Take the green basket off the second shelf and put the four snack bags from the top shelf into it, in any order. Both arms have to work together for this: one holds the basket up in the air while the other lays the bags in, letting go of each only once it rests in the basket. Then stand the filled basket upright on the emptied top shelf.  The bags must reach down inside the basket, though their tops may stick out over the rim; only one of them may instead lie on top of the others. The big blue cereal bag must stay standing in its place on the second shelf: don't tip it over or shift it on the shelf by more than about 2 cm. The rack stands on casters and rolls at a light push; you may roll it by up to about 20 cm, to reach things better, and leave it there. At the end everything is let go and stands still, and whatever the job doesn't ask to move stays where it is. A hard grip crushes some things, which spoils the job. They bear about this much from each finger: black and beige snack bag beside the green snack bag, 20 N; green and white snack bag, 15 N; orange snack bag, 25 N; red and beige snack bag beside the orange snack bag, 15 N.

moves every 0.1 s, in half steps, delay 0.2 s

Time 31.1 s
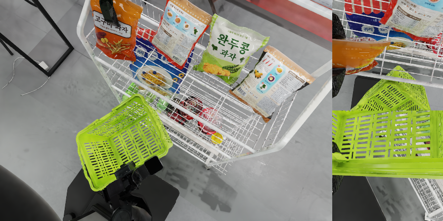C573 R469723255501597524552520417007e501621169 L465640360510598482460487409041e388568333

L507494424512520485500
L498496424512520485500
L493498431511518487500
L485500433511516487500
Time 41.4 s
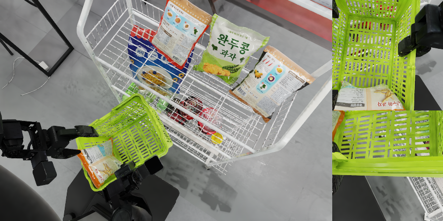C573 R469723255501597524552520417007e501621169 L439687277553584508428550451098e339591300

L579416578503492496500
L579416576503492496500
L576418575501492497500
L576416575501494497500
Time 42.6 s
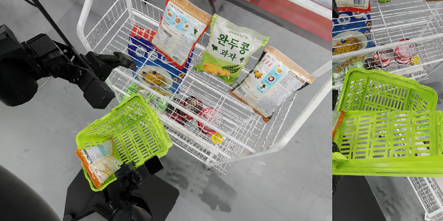C573 R469723255501597524552520417007e501621169 L472653317546587516436546438098e365595317

L556478559503490496500
L538482539503494496500
L540484538501496497500
L547488546499494498500e543512504
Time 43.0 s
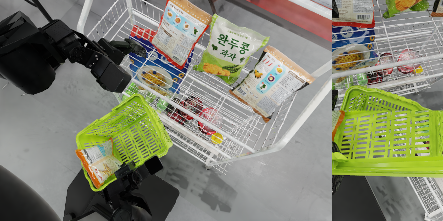C573 R469723255501597524552520417007e501621169 L480651325546587519439546435098e373596319

L557482561503490496500e555510505
L538486539503494496500
L539486536502494499500
L548486547500492500500
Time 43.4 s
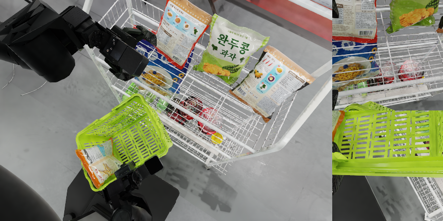C573 R469723255501597524552520417007e501621169 L488650335544587521443545432098e382597320

L557482556501492497500
L540484538501494497500
L538484539501494497500
L548486547502492499500
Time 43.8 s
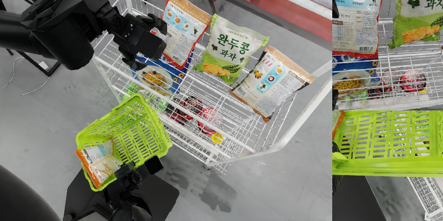C573 R469723255501597524552520417007e501621169 L495649343543587523446545428098e390596322

L555482557502492499500
L541484535
L537482539497496499500
L544482549494494501500
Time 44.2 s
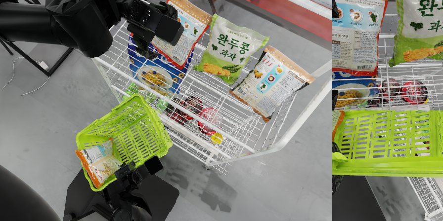C573 R469723255501597524552520417007e501621169 L503648352541588524450544425098e400594323

L548474556496494502500
L537478539
L528480533498498501500e536486499
L527484529494498501500
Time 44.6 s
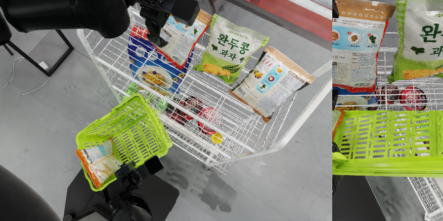C573 R469723255501597524552520417007e501621169 L510646361538590522451540422098e408590323

L527480529496498500500
L522482525496500502500
L519486519
L515486515498500501500
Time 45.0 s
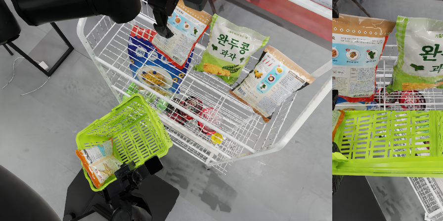C573 R469723255501597524552520417007e501621169 L513645366536591519451536420098e413587323

L512490510
L515488510497502499500
L515488510
L514486513498500501500
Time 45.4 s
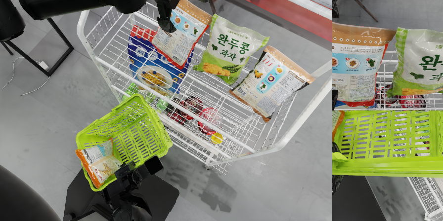C573 R469723255501597524552520417007e501621169 L514644369534592517451533419098e418584323

L514488509
L511490503
L507494501
L506496499
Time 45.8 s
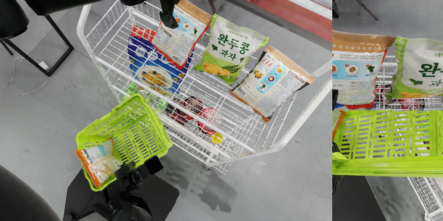C573 R469723255501597524552520417007e501621169 L516642370534593516451532419098e420583323

L506494499
L506494499
L506494499
L506496499
L504498498
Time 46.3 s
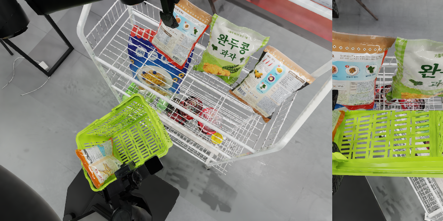C573 R469723255501597524552520417007e501621169 L516642370534593516451532419098e420582323

hold
hold
hold
hold
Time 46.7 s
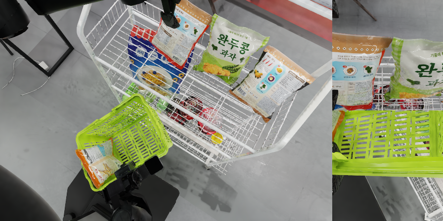C573 R469723255501597524552520417007e501621169 L517642370534593516450532419098e420582323

L501506506
L503512510498500501500
L505524509495502503500
L507530510493502504500
L502538504489502506495
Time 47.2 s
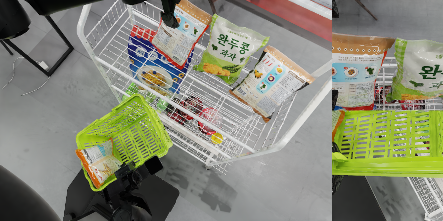C573 R469723255501597524552520417007e501621169 L517645371533593515450531419098e422582322

L498540496486502507495
L488532481483500511495
L480524470481500512492
L478512462481500512492
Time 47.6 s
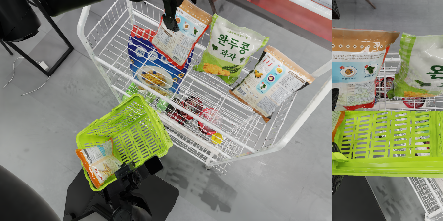C573 R469723255501597524552520417007e501621169 L515653371528596505448520417094e428580320

L472508460481500512492
L472502456481500512492
L470502455481500512492e497488506
L469500458481502512492e497486508
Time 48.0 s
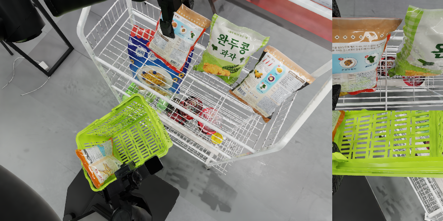C573 R469723255501597524552520417007e501621169 L510655362520598492447503415085e430579319

L465500464482502514492
L468500460482500514492
L469502458481500512492
L471500459481500512492
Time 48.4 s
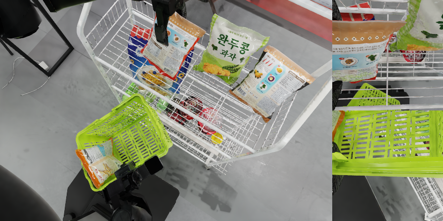C573 R469723255501597524552520417007e501621169 L503655353511597478447487416076e429578320

L471502463483500511492
L481502472489500508492
L486502478492500506492e498488505
L491502487495500503492e499484507
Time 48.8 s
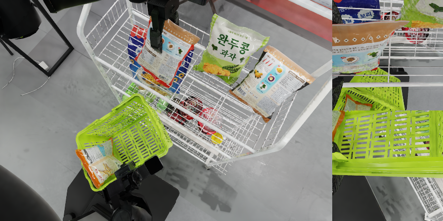C573 R469723255501597524552520417007e501621169 L498655345504594466449472419066e429577320

L492498502499502503492
L496498505501500502492
L500500500500500500492
L501498497500502500492
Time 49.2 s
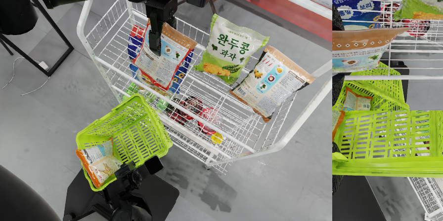C573 R469723255501597524552520417007e501621169 L496656345502593464449470419057e429576321

L500498500500500500492
L500494500500500500492
L500490500500500500492
L499480498502500499492
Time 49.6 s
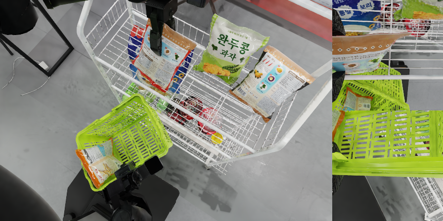C573 R469723255501597524552520417007e501621169 L497655344502593465449471419049e428576321

L499472498504500498492e475474522
L498460496509502495492e463466529
L494450501513502495492
L495450496510502493492
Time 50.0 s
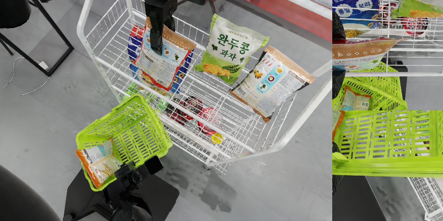C573 R469723255501597524552520417007e501621169 L496651343504594467449473418043e424573324

L497456495510500493492
L499466498508500494492
L501476497504502495495
L500488500504500498506
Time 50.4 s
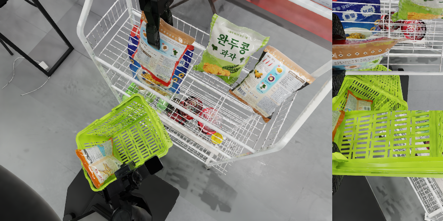C573 R469723255501597524552520417007e501621169 L496642342508596473447481417040e418569328

L501494502e497488504
L501496502
L499496503
hold
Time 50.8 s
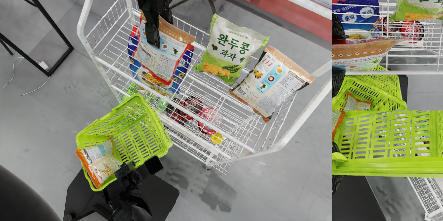C573 R469723255501597524552520417007e501621169 L495641342508596475447483417040e416568329

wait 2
L494500492501502497500
L487500484503504494500
L471500466508510485500
L460500449510514481500
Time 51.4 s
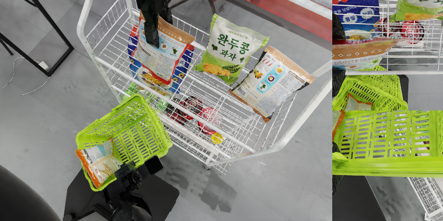C573 R469723255501597524552520417007e501621169 L494640340512597477445487418040e409569330

L452500439509516479500
L453500437511516478500
L456500446509514482500
L456500446509514482500
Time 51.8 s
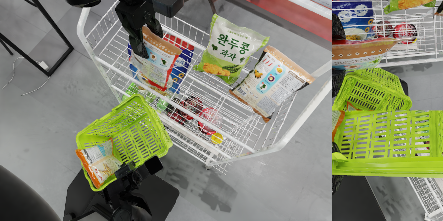C573 R469723255501597524552520417007e501621169 L485640330524596484436503424040e392573332

L455500445512514480500
L459502447511514483500
L459502447511514483500
L455500445512514480500
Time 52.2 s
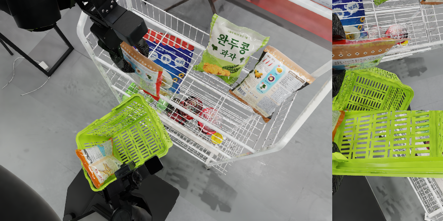C573 R469723255501597524552520417007e501621169 L478639321534593489430517430040e377576329

L456502446509514482500
L457510448508512485500
L455516449510510484500e420506459
L455518445507512487500e426502458
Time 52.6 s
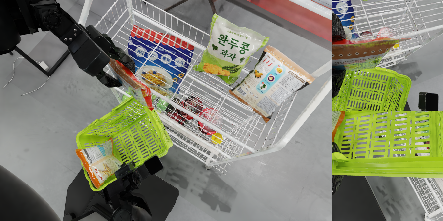C573 R469723255501597524552520417007e501621169 L471639311546589493428533439040e361577324

L456530446504510491500
L460536449506508490500
L453546441504508491500
L468530460500504496500
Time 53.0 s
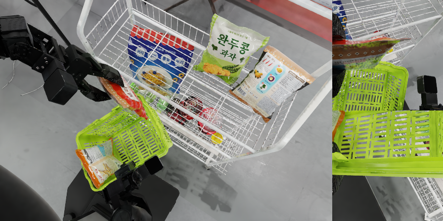C573 R469723255501597524552520417007e501621169 L464643301554584495427544447040e348576316

L467534463501504497500
L470536459505506493500
L454552443502506495500
L466538457
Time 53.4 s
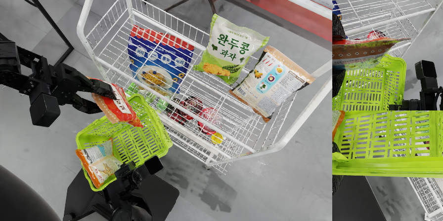C573 R469723255501597524552520417007e501621169 L458649294559581496428550452040e340574311

L466540457499504498500
L470540455505506493500
L455552445502506495500
L465538455
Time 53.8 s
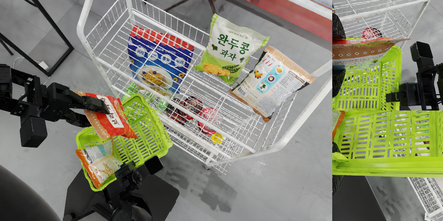C573 R469723255501597524552520417007e501621169 L452657287563578497429556457040e335572306

L468542465501504497500
L472548465503504494500
L462560457501504497500
L471564463
